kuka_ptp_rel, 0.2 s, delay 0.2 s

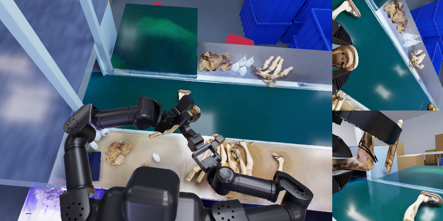R joints -66 -77 95 -154 -161 -42 8, 429 -93 211, 80 58 -14, -16 -1 -99, 21. L joints -93 23 -80 -106 112 40 44, 490 -152 247, 56 -60 -57, -75 -66 -4, 43. Camera -5 -37 1158, 47 2 -88, 8 -100 2

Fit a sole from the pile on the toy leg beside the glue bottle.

R: GRIP(0.0)
L: PTP_REL {A1 -0.14, A2 -0.02, A3 -0.09, A4 -0.18, A5 -0.09, A6 0.04, A7 0.06}
L: GRIP(0.0)
